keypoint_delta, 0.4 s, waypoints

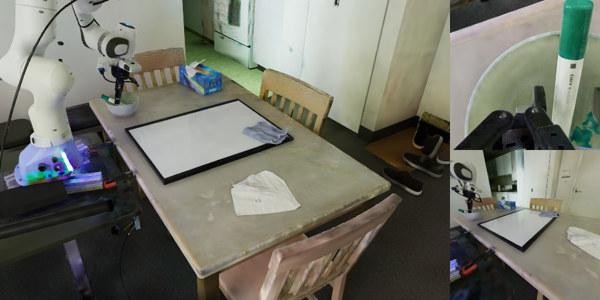R -497 751 1561, -27 96 -5, -19 0 98, 42. Camera 822, 0 55 84, 100 0 0

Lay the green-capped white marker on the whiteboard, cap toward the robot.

R495510499496501538510502460
